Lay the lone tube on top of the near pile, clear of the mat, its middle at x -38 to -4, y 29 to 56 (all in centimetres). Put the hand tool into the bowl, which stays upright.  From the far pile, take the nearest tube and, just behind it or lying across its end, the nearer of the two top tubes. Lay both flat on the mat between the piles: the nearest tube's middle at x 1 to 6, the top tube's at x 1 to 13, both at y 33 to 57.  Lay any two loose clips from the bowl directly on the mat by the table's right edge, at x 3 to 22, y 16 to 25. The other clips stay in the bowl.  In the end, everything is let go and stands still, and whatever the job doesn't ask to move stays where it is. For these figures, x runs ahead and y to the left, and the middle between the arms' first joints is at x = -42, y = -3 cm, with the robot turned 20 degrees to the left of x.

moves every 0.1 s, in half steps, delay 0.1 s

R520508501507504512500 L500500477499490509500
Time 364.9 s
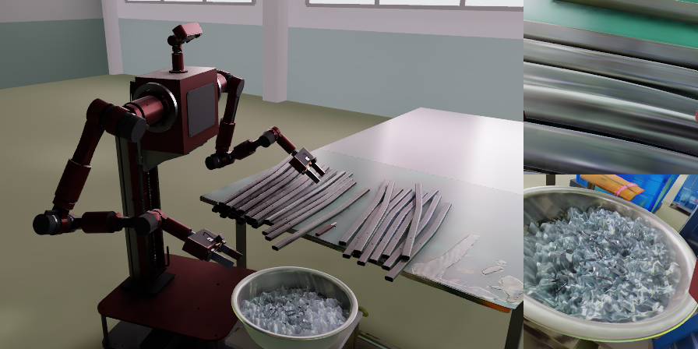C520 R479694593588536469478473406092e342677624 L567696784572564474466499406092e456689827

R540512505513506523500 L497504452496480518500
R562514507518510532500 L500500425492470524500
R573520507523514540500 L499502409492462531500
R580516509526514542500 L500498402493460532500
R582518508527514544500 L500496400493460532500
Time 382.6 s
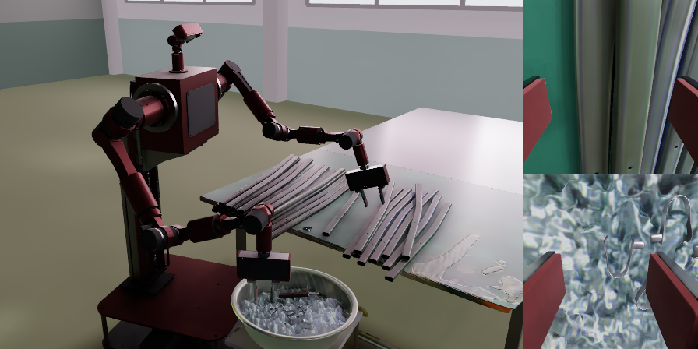C520 R501720581500600500599500486044e428672595 L615700718531594486585466461063e521636761

hold
R500510500500500500481 L507514502
R500518500500500500481 L517528505
R501520502501502502479 L517530506
R501520502501502502483 L517526505
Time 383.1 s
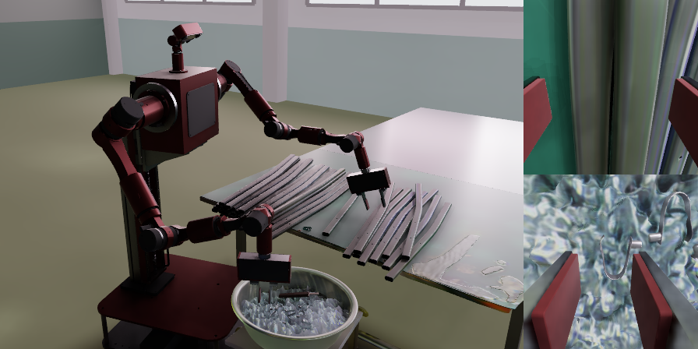C520 R501722581500600500599500486014e428673595 L617705718531594486585466461063e523634762

R501516502 L511520502
R501514502 L506514500
R500514500 L506514498
R500514500 L506514498
R498512501 L495506504501500504500
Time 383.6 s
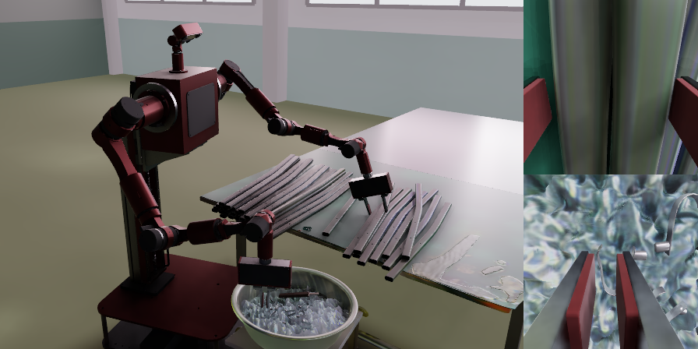C520 R502726581500600500599500485011e428673596 L620710718531594486585466461063e526631764

R500508500 L484500508503500508500
R500508500 L480498509505500507486
R500508500 L478496510505500507486
R500508500 L489494504502500506460
R500508500 L499492498501500502460
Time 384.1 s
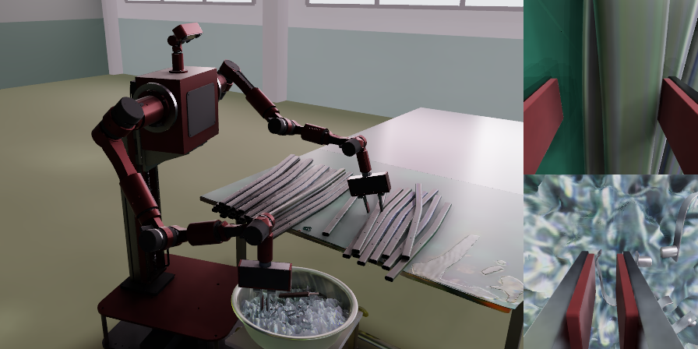C520 R502728581500600500599500485010e427673597 L616708720526596489587472460031e527630764

R500506500500500500490 L504494499500500500470
R494506502498500501490 L502498499500500500470
R494502502 L501500502500500500470
hold
hold
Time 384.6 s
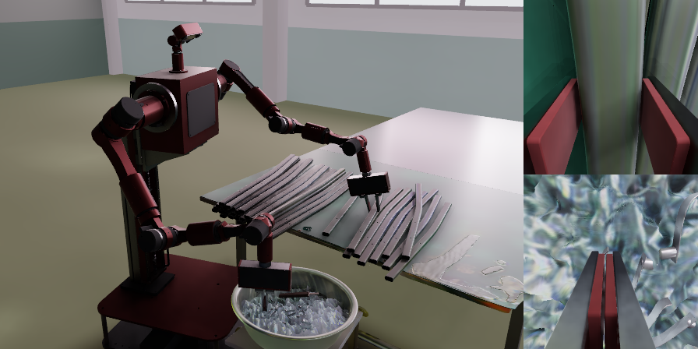C520 R502728581501600500599499485001e427673596 L616708720525596489587473460031e527629763

R500474500 L496482501
R500448500 L492466503
R502442499 L492466503
R499446498 L494470502
R500470500 L496486501e499510504
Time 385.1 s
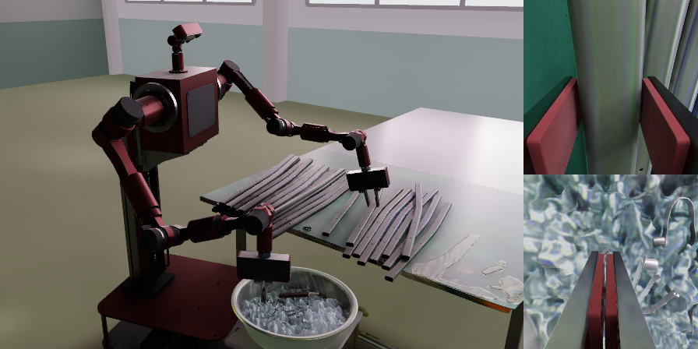C520 R501718582499600500599501486001e429672595 L614702721525596489588473460031e525632763

R502492499 Le503508508
hold
hold
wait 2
R509478518502506499500 L497500514
R516458539501510497500 L493500526
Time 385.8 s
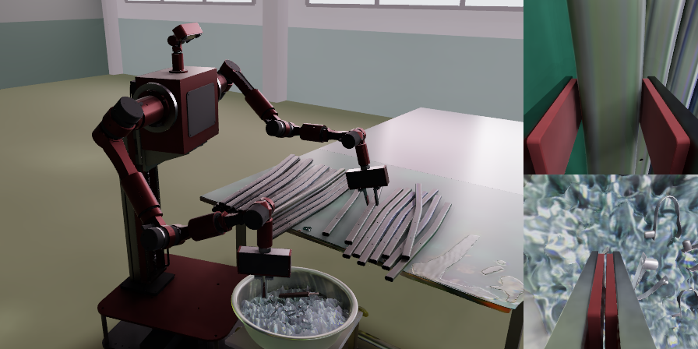C520 R501715583499600500599501483001e432671597 L614701722525596489587472460031e524634763

R528442564503516497500 L488504532500502500490
R536432582503520497500 L487504535
R545448601502520495500 L484504538
R549470612504522494500 L483504542500502500490
R551488617505522496500 L483506540
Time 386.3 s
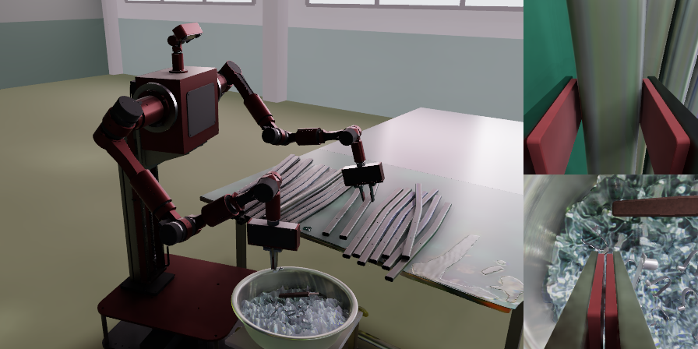C520 R512702606504600503593497464001e442669610 L610701732525596488587472458031e519643765

R550500620503520497500 L484508538
R550500620502520495500 L487508535
R552500619502522495500 L489508534501502502490
R552500619503520497500 L491516522
R550500620505520496500 L495522510
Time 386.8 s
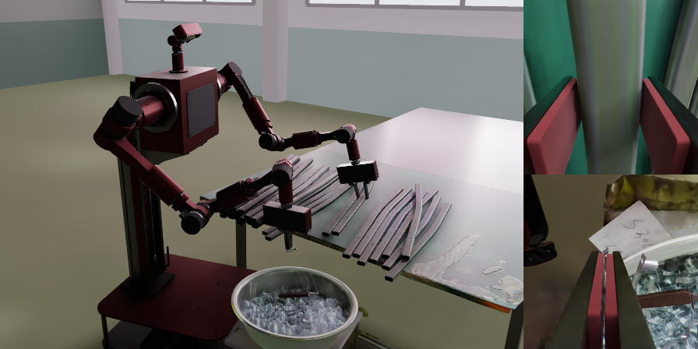C520 R526702638508600504583496444001e451666632 L607704741524596489586473457031e515650768

R550500620504520494500 L498522505
R550500620503520497500 L499522503
R550500620503520497500 L499520503
R550498618502520495500 L500518500
R550498618502520495500 L500516500
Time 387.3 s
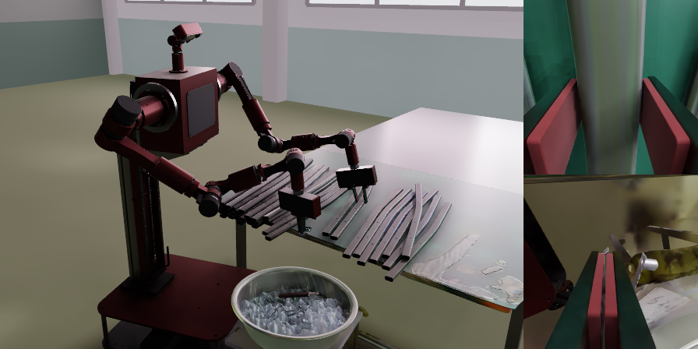C520 R539703670513599505569495428001e458657653 L607709741524596489586473457031e514652769

R550498618503520497500 L500514500
R543500599503518497500 L500512500
R536502582503514497500 L500510500
R526510561501508497500 L500506500500500500514
R518516544 L500502500500500500508
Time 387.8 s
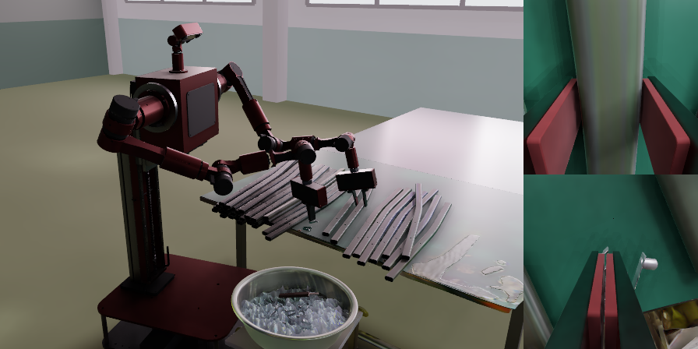C520 R550704694516599505557495418001e464644665 L607711741525596488586473458036e514653769

R515520535
R514522531
R509520518
R502516506
R501508502500500500514
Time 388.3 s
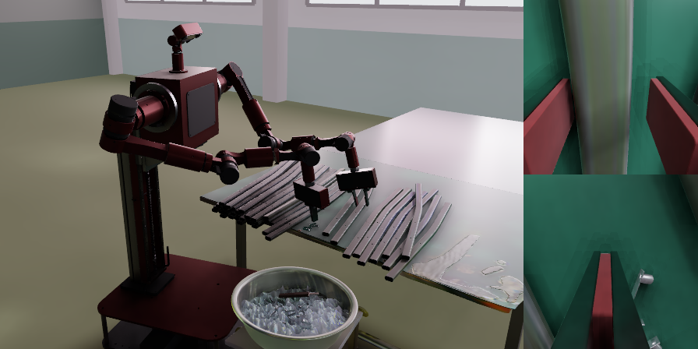C520 R552709700516599505557494418000e467637668 L608711741525596488586472458039e514652769

R500502500500500500509
hold
hold
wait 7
R500474500 L498472501
R499446498 L496446501
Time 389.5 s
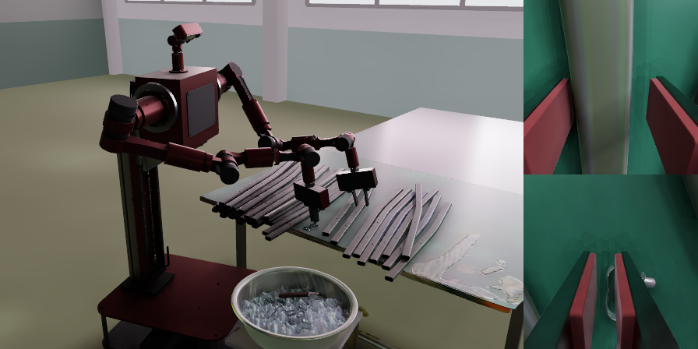C520 R552708700516599505556495418009e467637668 L607710742524596489587473457039e514652769

R488426490500500500533 L486426509499500498513
R476416481500500500533 L476414515500500500513
R481432483500500500527 L477434513500500500511
R484452487500500500518 L482452509500500500508
R493476492 L489476506
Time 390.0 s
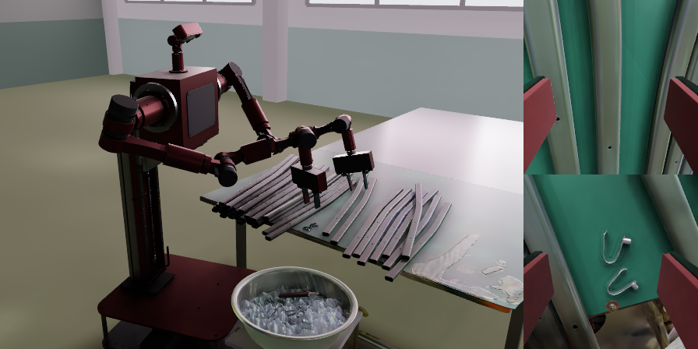C520 R548689697516599505556495418060e465639668 L602691745524596488586473458059e513651766

R497496499e495500510 L498494501
Re495498510
hold
hold
hold
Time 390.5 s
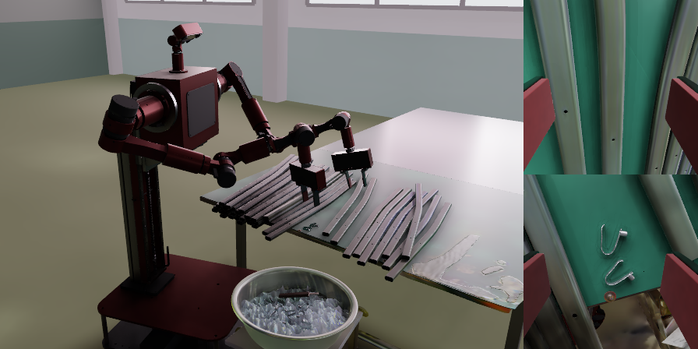C520 R548688696516599505556495417060e465640669 L602691745524596489586473457059e513650765

hold
hold
hold
hold
hold
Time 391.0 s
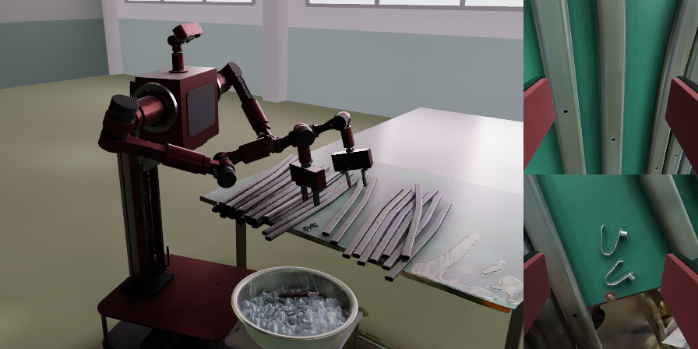C520 R548688696516599505556495417060e465640669 L602691745524596489586473457059e513650765

hold
hold
hold
hold
hold
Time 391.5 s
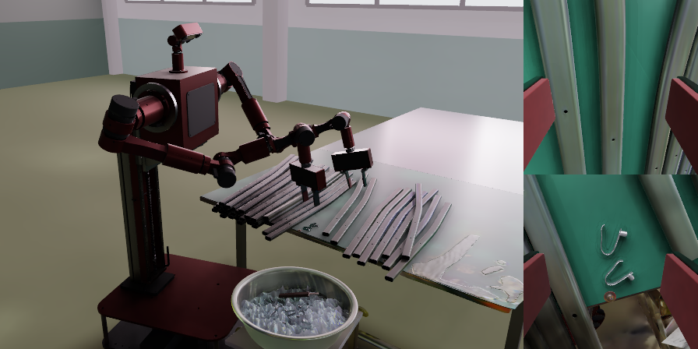C520 R548688696516599505556495417060e465640669 L602691745524596489586473457059e513650765

done
